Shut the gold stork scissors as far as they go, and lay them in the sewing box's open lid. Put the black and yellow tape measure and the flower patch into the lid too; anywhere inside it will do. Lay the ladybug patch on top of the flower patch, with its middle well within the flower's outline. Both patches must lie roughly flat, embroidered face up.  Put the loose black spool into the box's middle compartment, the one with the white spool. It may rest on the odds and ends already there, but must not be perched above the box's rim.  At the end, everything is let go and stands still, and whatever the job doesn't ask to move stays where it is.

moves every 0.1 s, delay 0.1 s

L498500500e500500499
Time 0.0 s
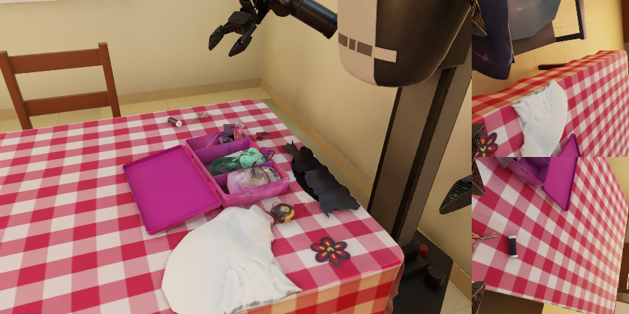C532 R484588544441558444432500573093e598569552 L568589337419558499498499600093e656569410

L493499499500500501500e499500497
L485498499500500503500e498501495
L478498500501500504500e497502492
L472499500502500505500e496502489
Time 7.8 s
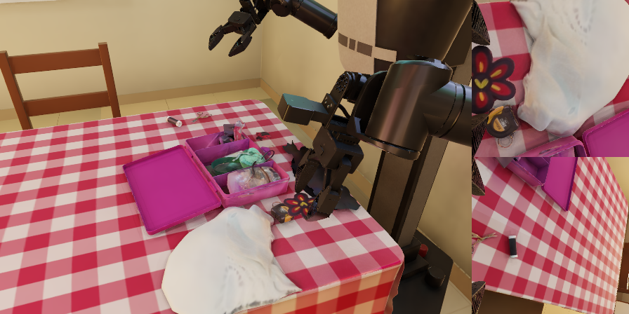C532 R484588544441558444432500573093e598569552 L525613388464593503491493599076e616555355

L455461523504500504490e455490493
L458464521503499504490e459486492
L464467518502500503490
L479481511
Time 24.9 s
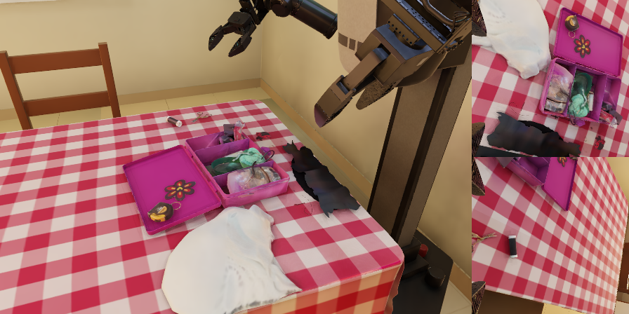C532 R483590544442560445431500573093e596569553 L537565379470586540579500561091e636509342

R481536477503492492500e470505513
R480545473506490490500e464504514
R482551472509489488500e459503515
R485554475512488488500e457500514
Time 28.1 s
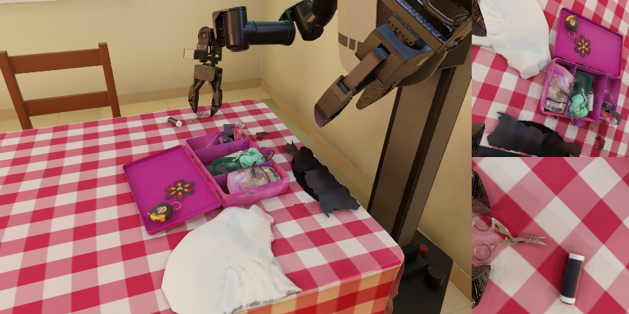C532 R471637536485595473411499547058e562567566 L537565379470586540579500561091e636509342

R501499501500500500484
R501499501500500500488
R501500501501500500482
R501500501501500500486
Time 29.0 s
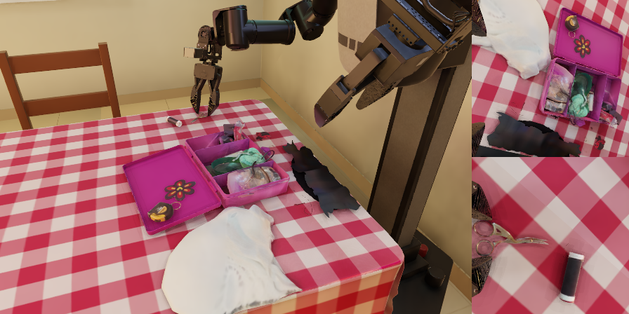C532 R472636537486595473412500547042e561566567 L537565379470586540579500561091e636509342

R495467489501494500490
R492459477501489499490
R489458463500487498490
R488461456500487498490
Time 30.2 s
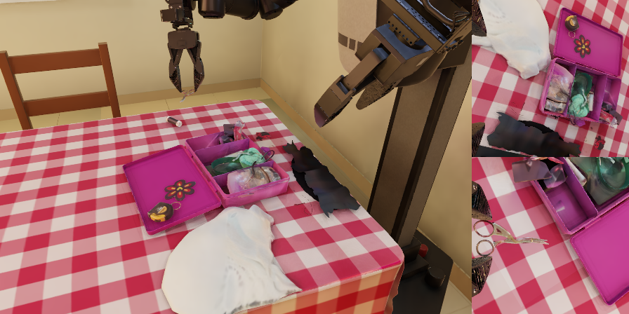C532 R464602505503596472401507512042e526550566 L537565379470586540579500561091e636509342

hold
R499502496e497501497
R496509487499499498490e493505489
R491517473497498496490e487510477
R488522460496496496490e482512467
R487524449497495496490e478511458
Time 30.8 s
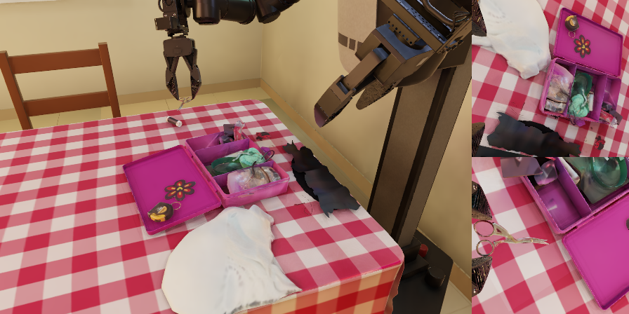C532 R460610493510595469401513508042e521553556 L537565379470586540579500561091e636509342

R488523441498493496490e474507451
R488519436499491498490e473501447
R488513437501490499490e474495446
R489507442502489501490e476490448
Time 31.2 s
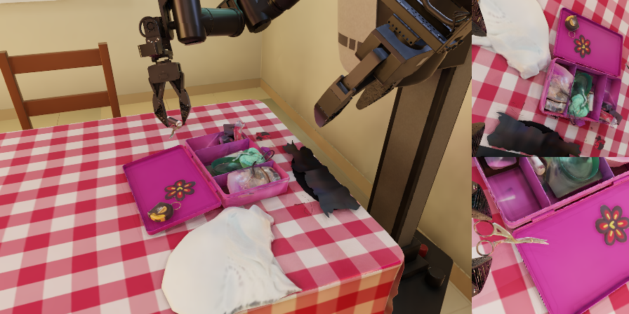C532 R456618472516594470401516497042e513554540 L537565379470586540579500561091e636509342

R489502452503491503490e481487456
R490499465503493503490e486488466
R494498478502495502490e492491478
R497498491e497496491
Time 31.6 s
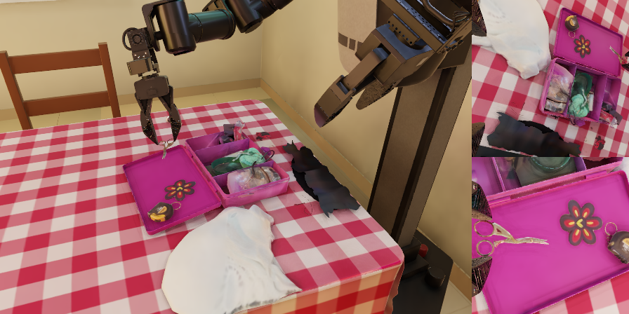C532 R453619457516595475402514487042e506551525 L537565379470586540579500561091e636509342

R499499498
hold
R499499499
R499498499
R499499499
R499499498
R500499499
hold
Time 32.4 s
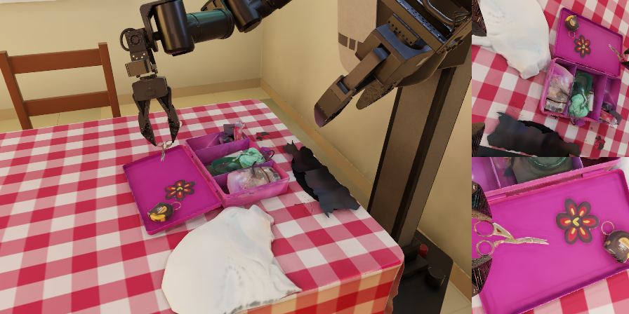C532 R452619456516596475402513487042e506550524 L537565379470586540579500561091e636509342

hold
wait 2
R500505500
R500510500
R500514500
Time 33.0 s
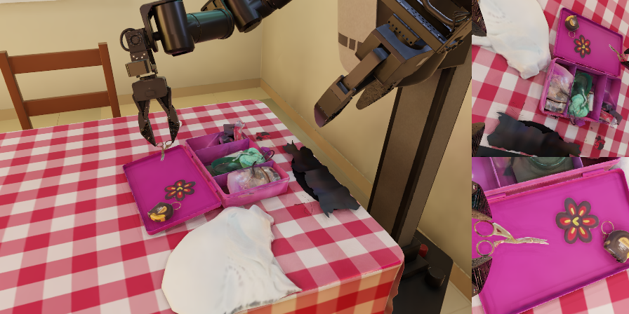C532 R452620456516596475402513487042e506550523 L537565379470586540579500561091e636509342

R501514499
R501513499
R501513499
R501513499
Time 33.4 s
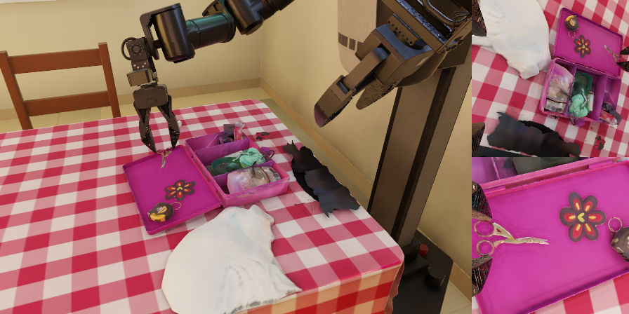C532 R452626456516596475402513487042e507552522 L537565379470586540579500561091e636509342

R502513499
R502513499
R501514499
R501509499499500499514
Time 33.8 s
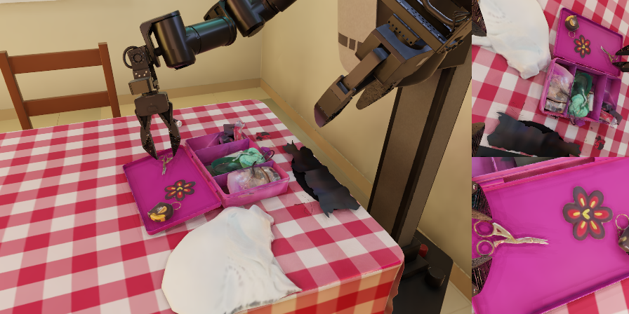C532 R452631456516596475402513487042e508553521 L537565379470586540579500561091e636509342

R502503499499501499512
R501500499500501500509
hold
hold
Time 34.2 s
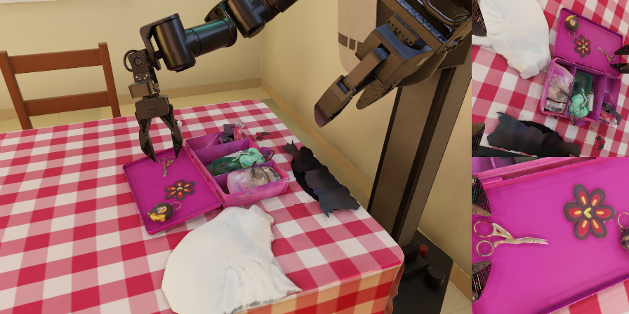C532 R452631456516595475402513488052e508553521 L537565379470586540579500561091e636509342

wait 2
R500488500
R500475500
R499461500499491501511
R500453501498483501511
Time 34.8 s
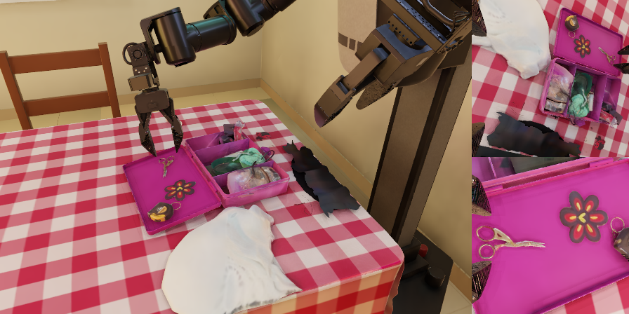C532 R453623456518595475403514482054e506551523 L537565379470586540579500561092e636509342

R498470502499490501508e489481510
R497491501e494489505
R500501502
hold
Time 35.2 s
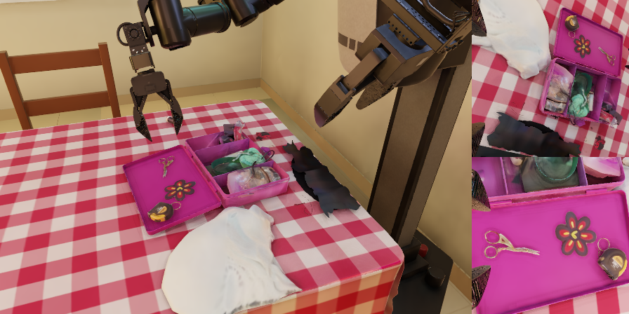C532 R453616456520595476404513473062e504546526 L537565379470586540579500561092e636509342

hold
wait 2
R500499500500499500500e499499500
R500498499500496502500e499498501
R501496498500491504500e498497503
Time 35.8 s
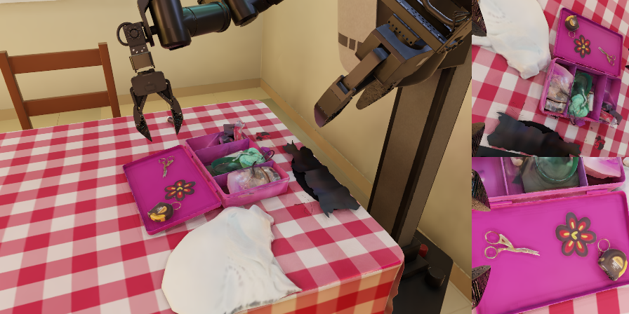C532 R453615456519595477405511470062e503545527 L537565379470586540579500561092e636509342

R503494496500486505500e497495504
R505492495501483506500e497493505
R508491496501480507500e496492507
R512492496501476507500e496491510
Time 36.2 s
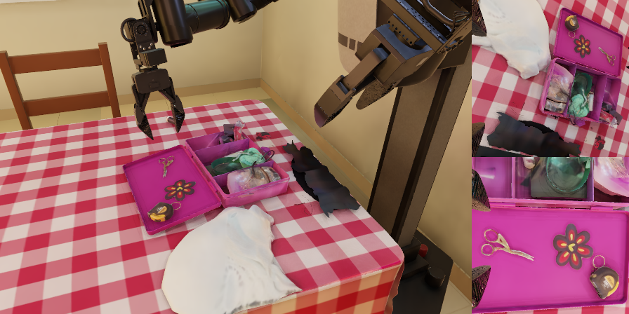C532 R455612454516597481414504449062e502543529 L537565379470586540579500561092e636509342

R516493498501473507500e496490511
R521494500502471507500e497490512
R525496504502470507500e497489513
R530498508503468506500e497488514
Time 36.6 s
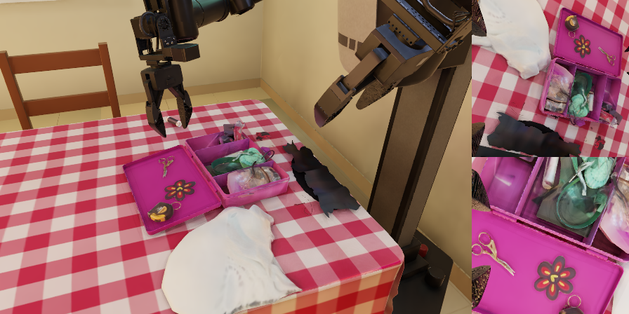C532 R463610454512599489442498418062e501539534 L537565379470586540579500561092e636509342

R534501513504467504500e497487514
R538502517504466503500e498487514
R540503523504466501500e499487515
R542504527504466500500e499487515
